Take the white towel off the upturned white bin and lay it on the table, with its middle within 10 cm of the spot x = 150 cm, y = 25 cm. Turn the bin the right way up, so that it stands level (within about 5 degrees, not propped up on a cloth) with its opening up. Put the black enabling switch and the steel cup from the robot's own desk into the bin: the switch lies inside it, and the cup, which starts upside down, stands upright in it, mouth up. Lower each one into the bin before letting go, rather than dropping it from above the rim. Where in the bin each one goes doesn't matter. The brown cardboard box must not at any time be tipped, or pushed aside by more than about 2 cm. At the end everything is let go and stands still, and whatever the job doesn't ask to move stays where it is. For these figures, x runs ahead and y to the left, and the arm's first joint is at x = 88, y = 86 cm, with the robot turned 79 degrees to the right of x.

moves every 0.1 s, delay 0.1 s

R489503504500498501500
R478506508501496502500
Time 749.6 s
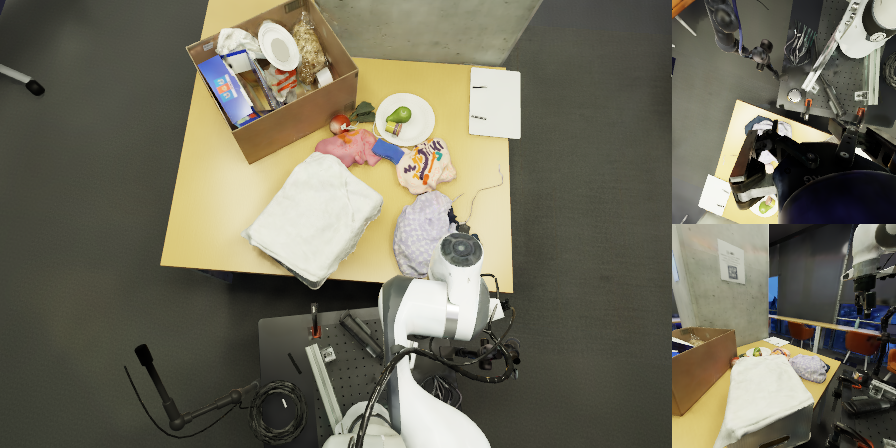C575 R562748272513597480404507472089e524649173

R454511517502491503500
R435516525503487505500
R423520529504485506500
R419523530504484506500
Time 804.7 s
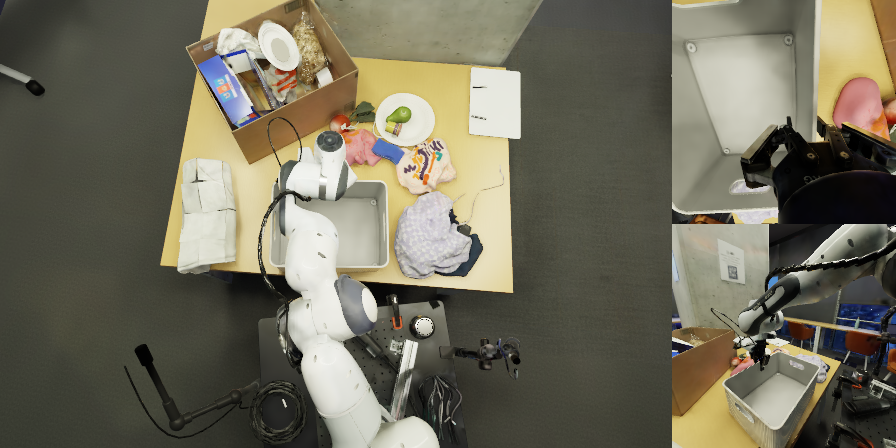C575 R495822374499600500506500600046e493709264

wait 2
R500491500
R500482500
R500461500
R499444498
R501431492498499501500
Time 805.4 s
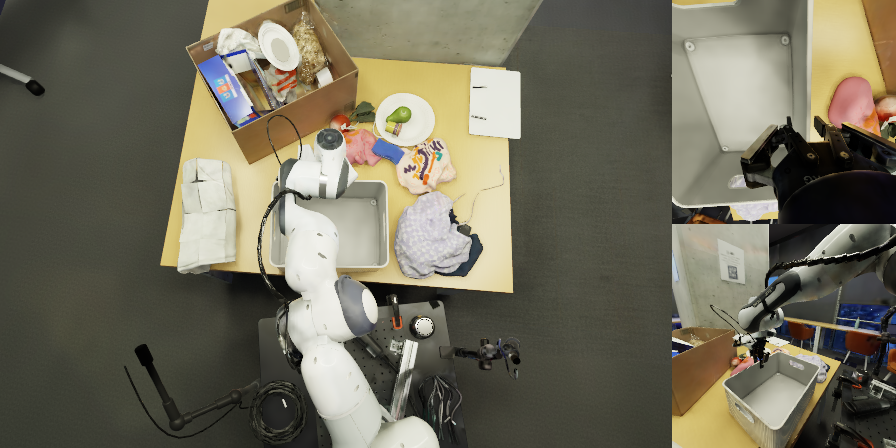C575 R496817376500600503506497600046e493707263

R503426485496498502500
R516432468491491505500
R529441452487484508500
R543456437484478511500
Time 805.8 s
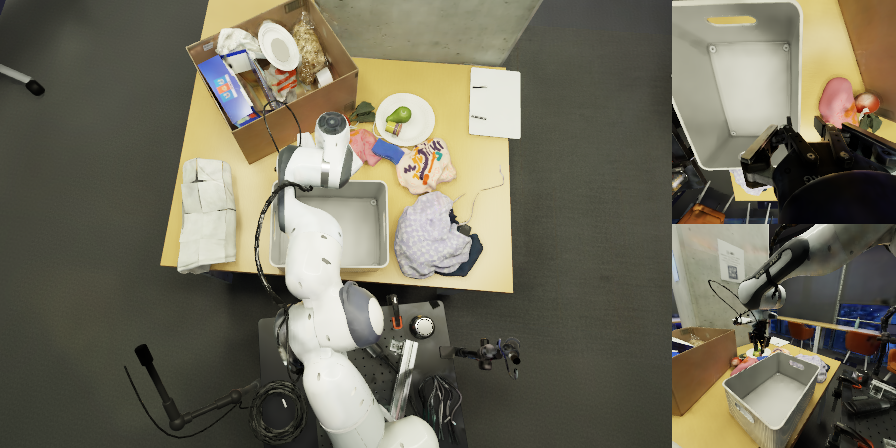C575 R499796374499600500500500600046e495696259

R552466428482474513500
R555473423481471515500
R553475421480469517500
R550476422481469519505
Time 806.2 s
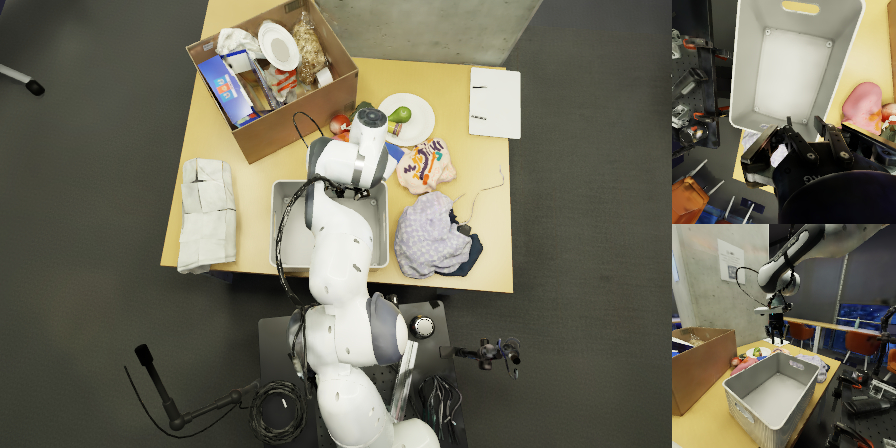C575 R516786355491598482473516595046e504683255

R549477425482470520505
R549479426484471522513
R550481427485471523508
R550484428485472525518
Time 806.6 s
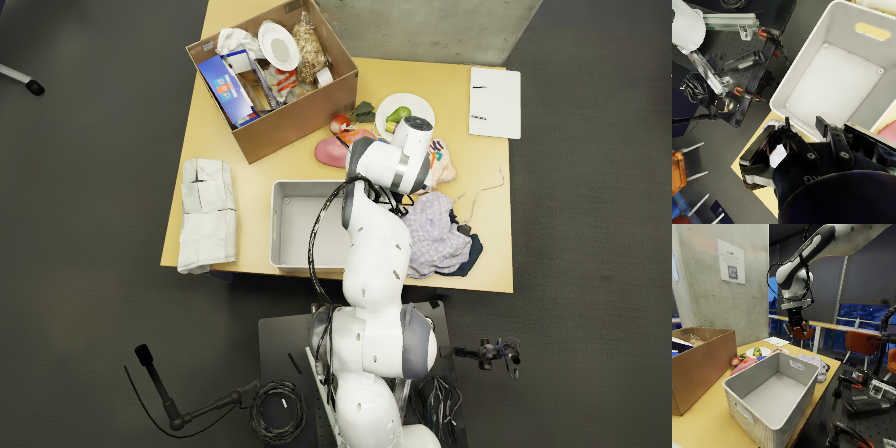C575 R534781332482590460442524578055e514677252

R551486429486473526511
R551490431486475526519
R551494433486477526510
R548503436485481525516
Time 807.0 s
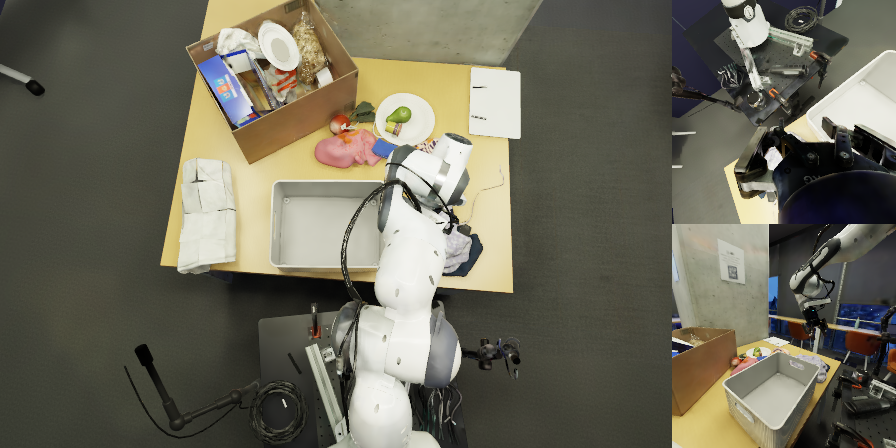C575 R551779310475577441418515555075e524676251

R546512440484485523507
R541528448484492519508
R537540454483497516500
R532550461482502513500
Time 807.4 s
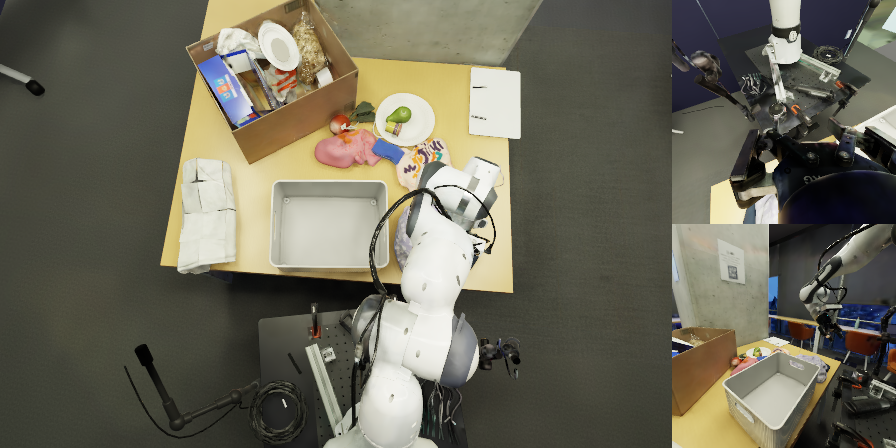C575 R565782290468561428409502542088e532681254

R530555466482504511500
R525555475482505509500
R521553481483504508500
R513550490484503507500
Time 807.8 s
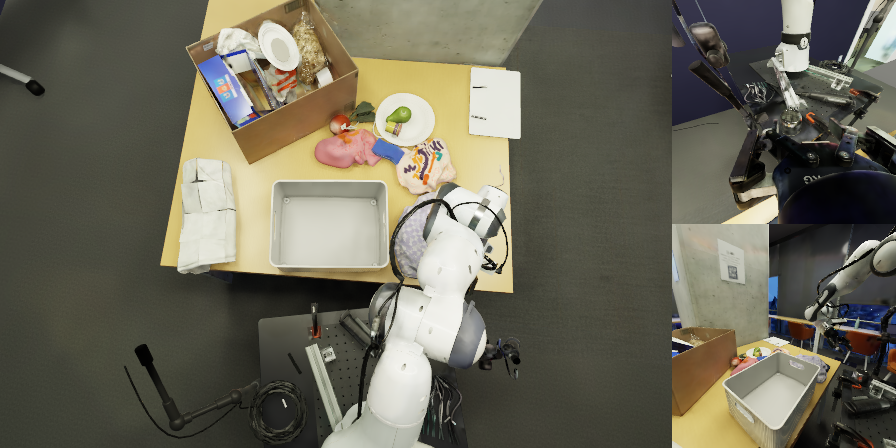C575 R573798275459545421411500546089e541694260

R507547496486501507500
R504532504490501506500
R503518509494500504500
R503506512497501502500
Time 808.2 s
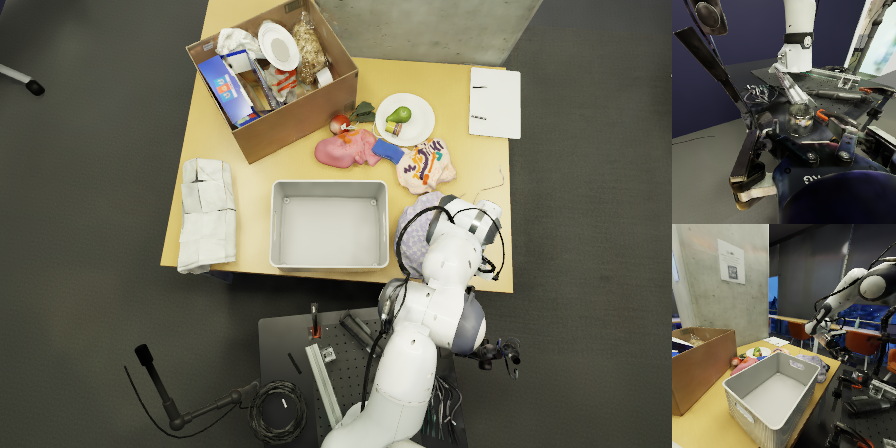C575 R575811270456532416412501547089e546710264

R502499513
R502497512
R501497510
R501501508
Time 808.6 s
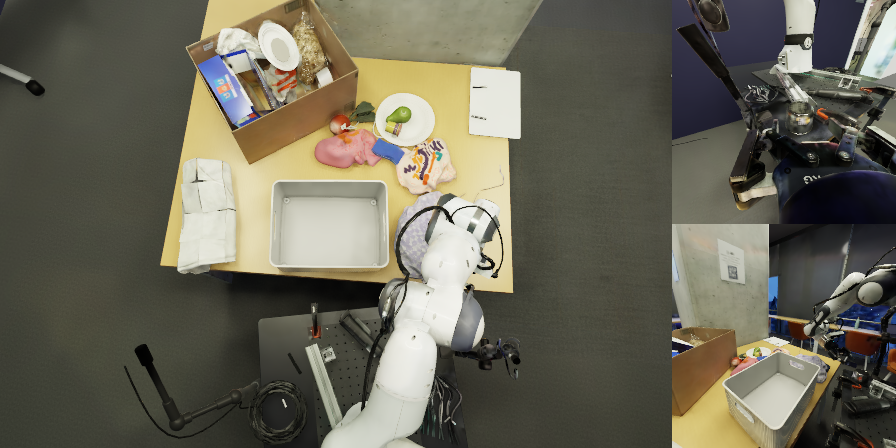C575 R575812271456530415411501546089e547714265

R501503507
R500503506
R499502505
R497500504
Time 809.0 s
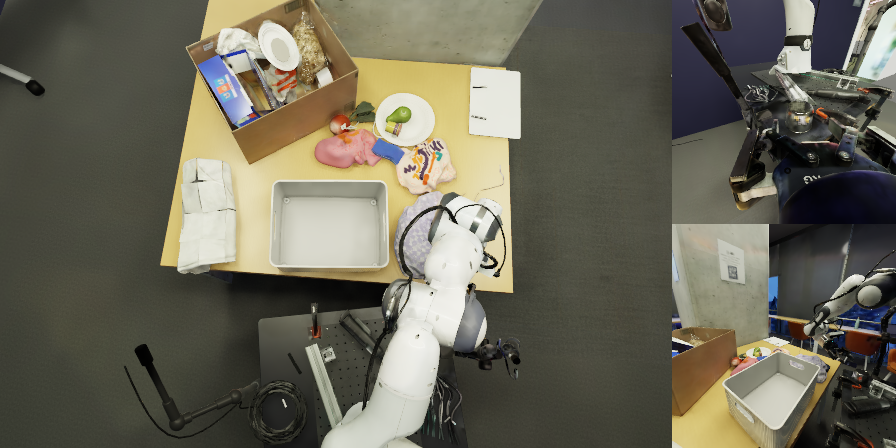C575 R576812272455529416412500547089e549716265

R497499503
R498499501
hold
hold
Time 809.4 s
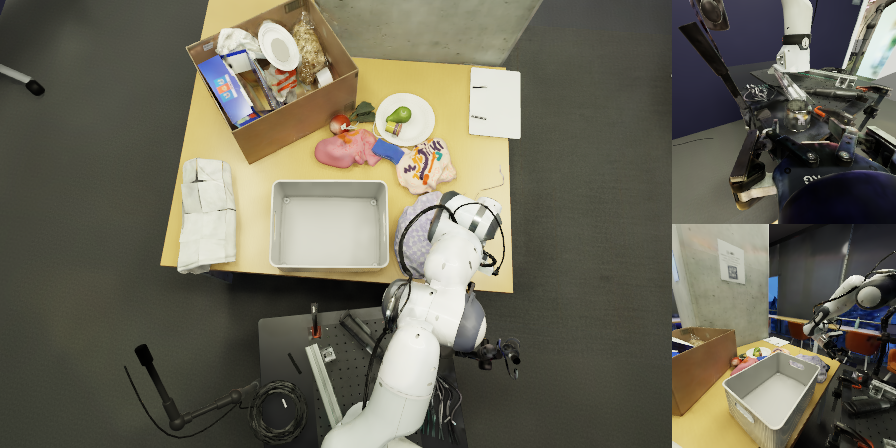C575 R575812273454529416412500548089e549717265

hold
hold
hold
hold
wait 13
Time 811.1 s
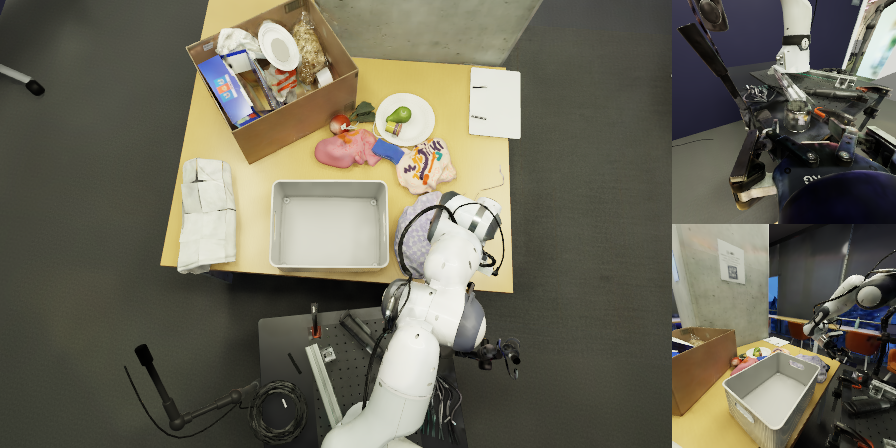C575 R575812273454529416412500548089e549716265

hold
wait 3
R498505495
R494509490
R488515479
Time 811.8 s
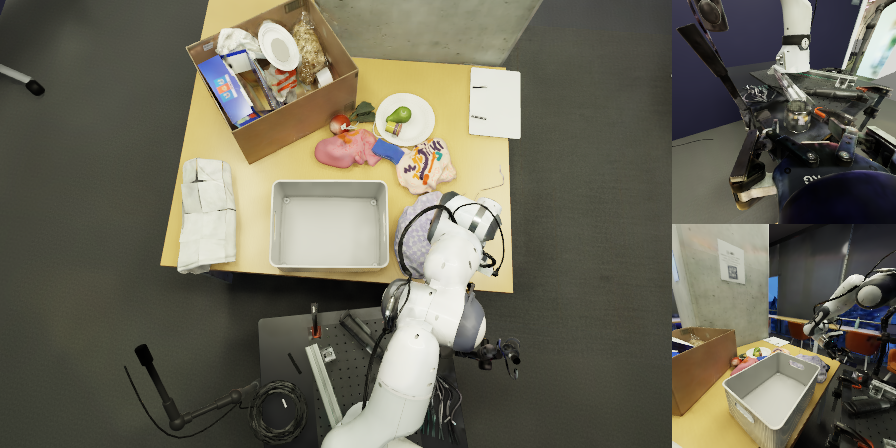C575 R575812272454529416412501548089e548716265

R482519471
R479519467
R479516465
R481511469
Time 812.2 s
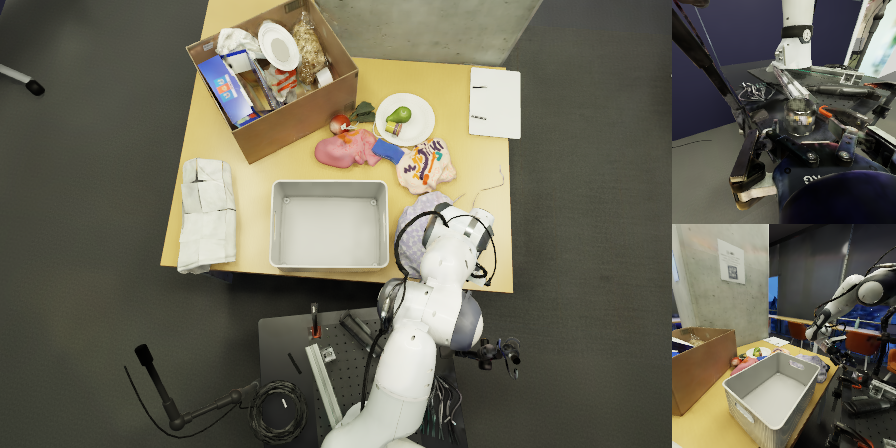C575 R570819265454529416412501548089e546713265

R483507472
R485505475
R486504477
R490502484502499502460
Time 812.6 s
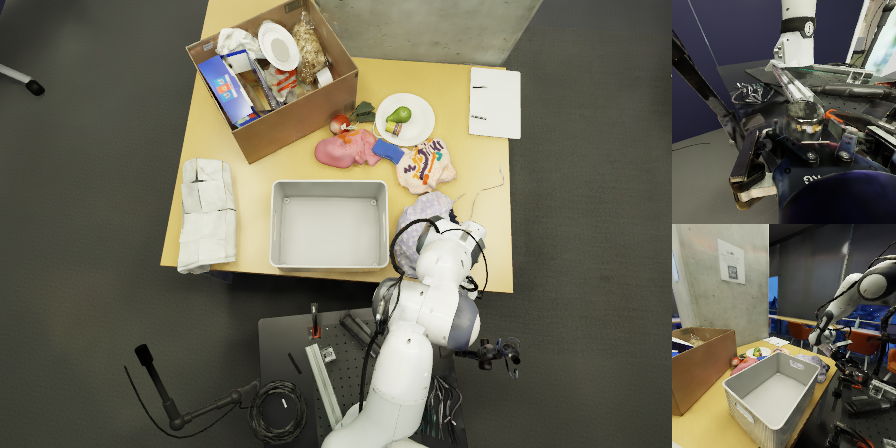C575 R566822257454529416412502548089e543709265

R494500491502499502460
R497499498502499502460
R499499501502499502460
R500499502502499502460
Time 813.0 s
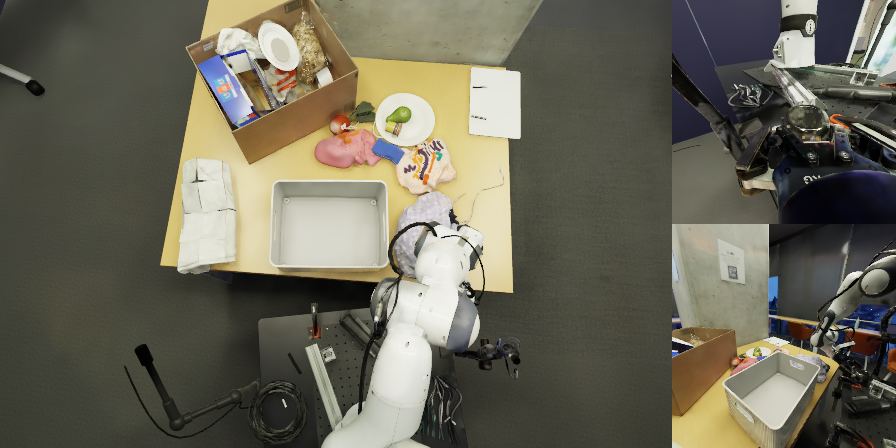C575 R564823253454529416412502548064e542707265

R500500501501499502460
R499500501501499501460
R499500500500499501460
hold
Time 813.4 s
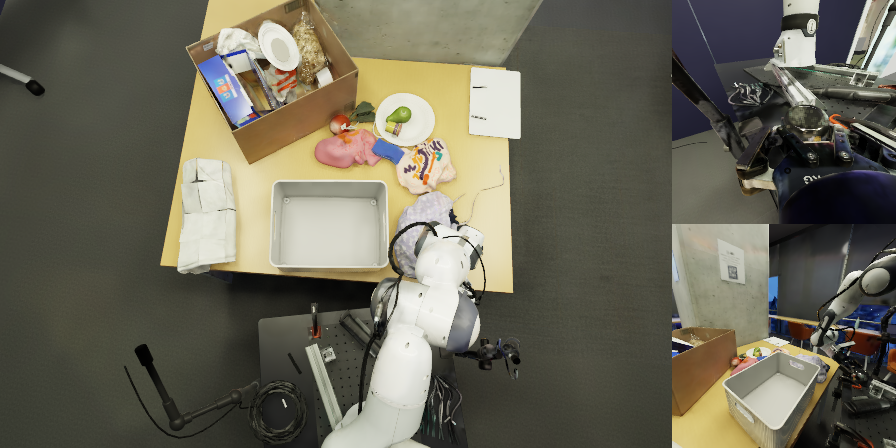C575 R564822254454530416412500548063e542706265

hold
hold
hold
hold
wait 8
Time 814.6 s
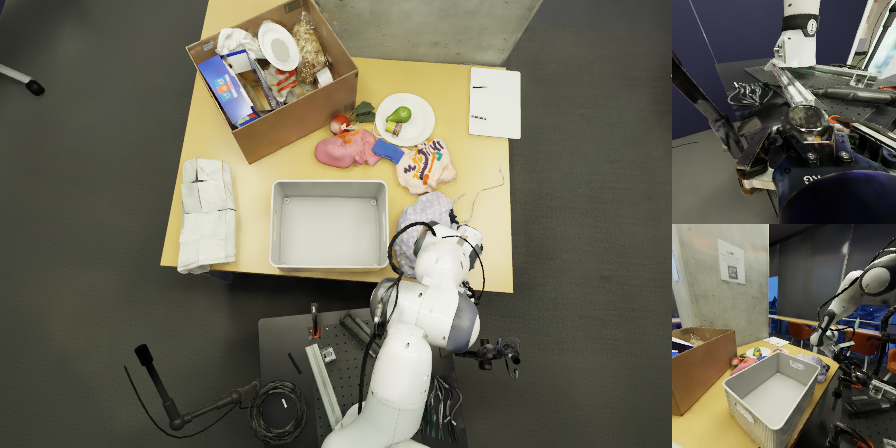C575 R563822254455529416412500547063e542706264

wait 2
R502491502501501499490
R503482503
R503464508504501498490
R502446512506501496490
R487440525509506491490
R472439535511510486490
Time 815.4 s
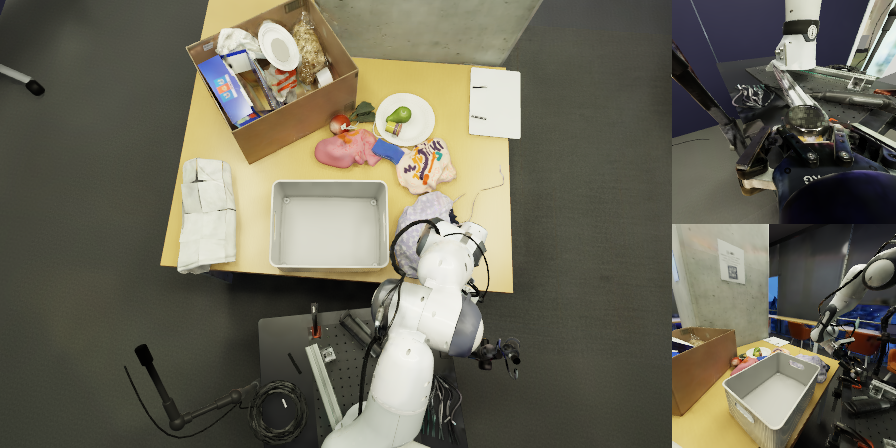C575 R565816257455534417412500547063e541699262

R451452546513515481490
R436466554515519478490
R429478557516520476490
R428484556516522475490
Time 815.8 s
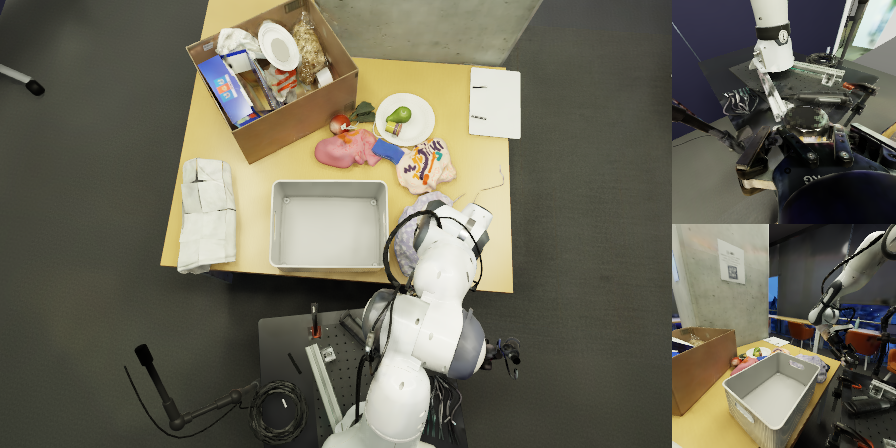C575 R555802272454552428419508558063e535682254

R429486555516523475490
R431485555516523476490
R432484556517524476490
R433483556517524477490
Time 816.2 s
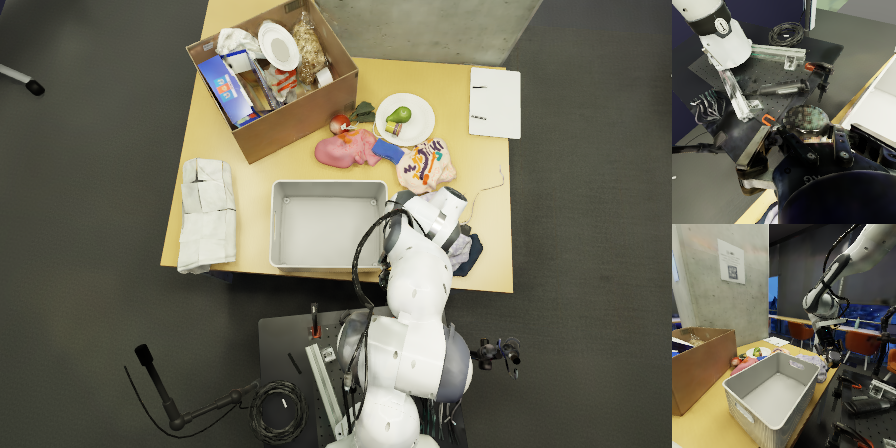C575 R535798291459573446435517574063e524670245

R433483557517524477490
R434483556517524478490
R434483557517524478490
R434484557517524479490
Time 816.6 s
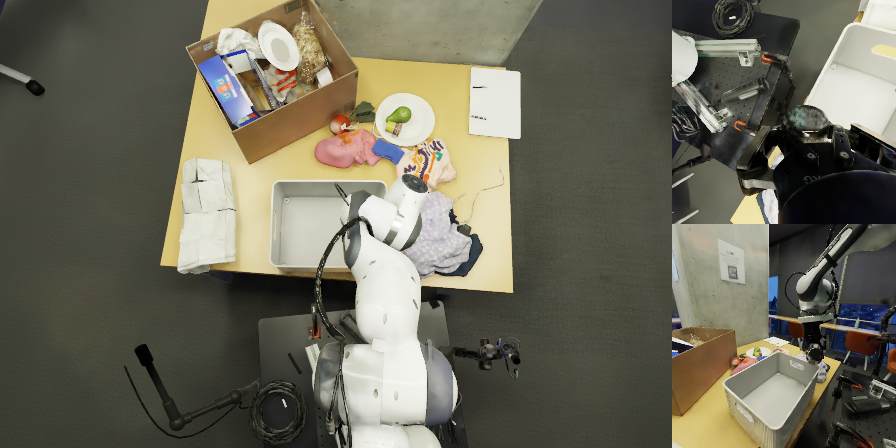C575 R516794310471590468456517588063e515663236

R437487556516523478490
R439490556515522477490
R441501555514521478490
R441512556514520478490
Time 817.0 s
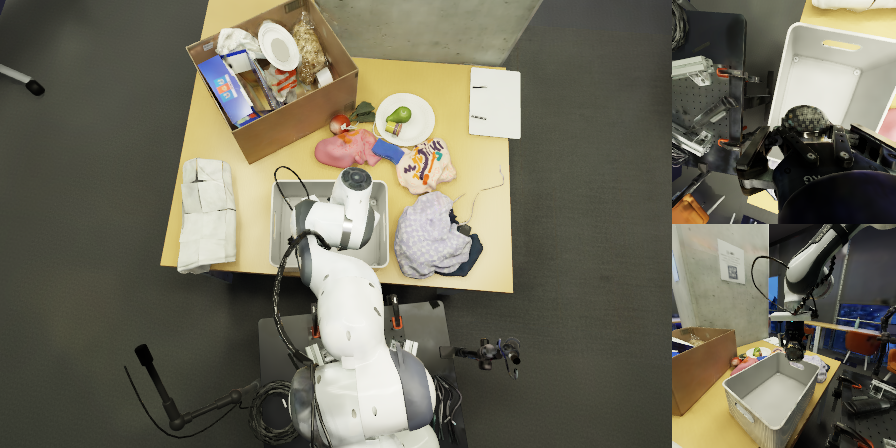C575 R496789326488599488479510597063e506662233

R451537546510517481490
R460557537507513483490
R472571527504510486490
R480576522503507488490
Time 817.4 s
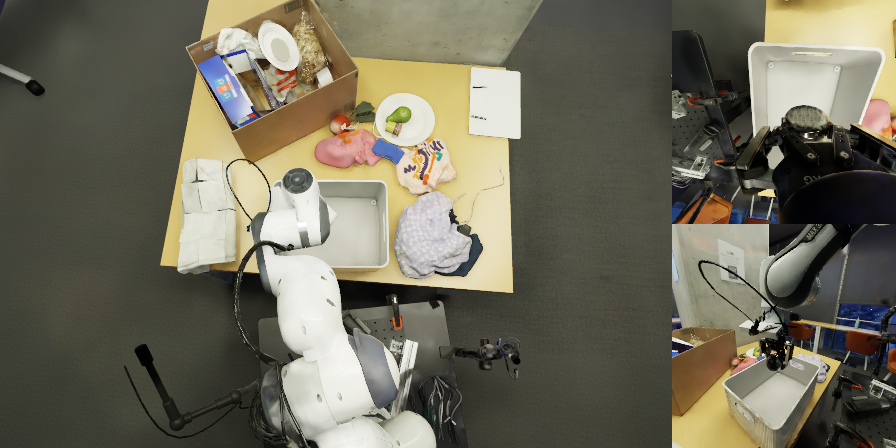C575 R479797335504600497496503600063e494668237

R488572519503505491490
R491568517503503494490
R493563515502502497490
R493560514502502499490
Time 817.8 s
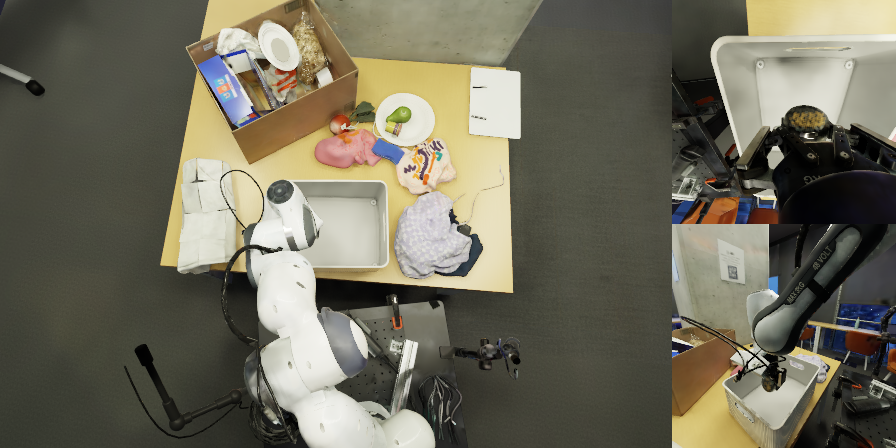C575 R476818337512599498499502600063e484681245

R493556513
R494552513501503501490
R494543512501503501490
R494534512501503501490
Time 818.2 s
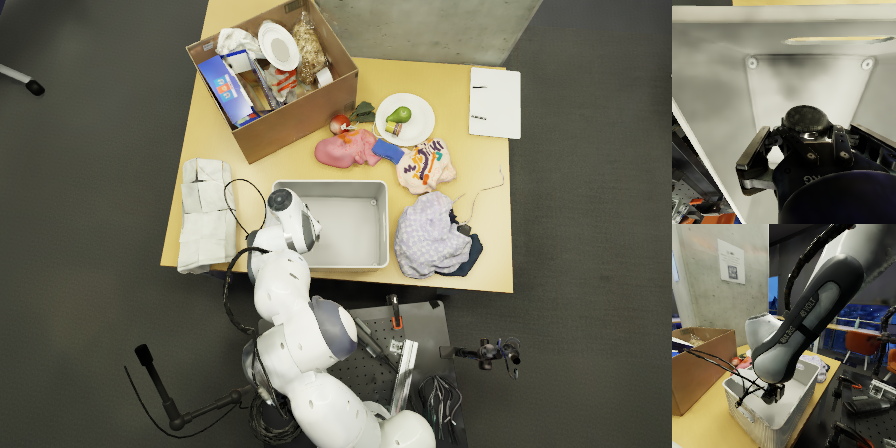C575 R476832337514599498499502600063e481690250

R493528511502502502490
R492525510502502502490
R493519509502502502490
R494513509501502502490
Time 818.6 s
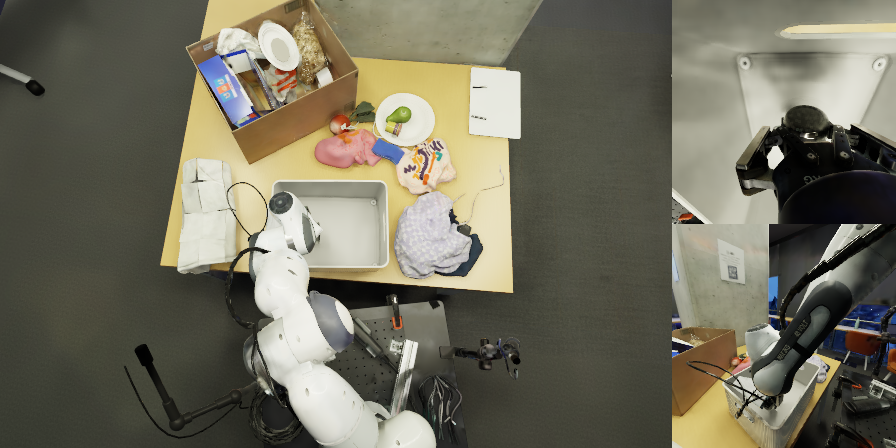C575 R476840338515599498499502600063e480696253

R494509509501502502515
R494506509501503502515
R494506508501503502515
R494506506501502502509
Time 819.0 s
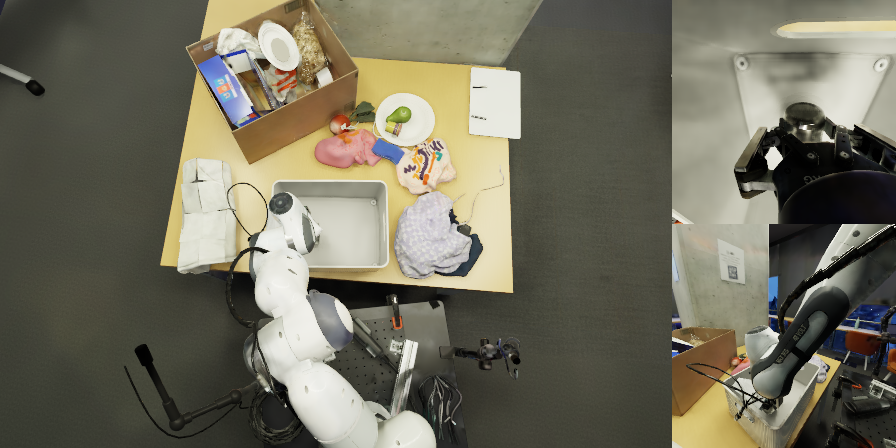C575 R476841338515599499499501600074e480698253

R496507505
R498506503
R499504502
R500501501
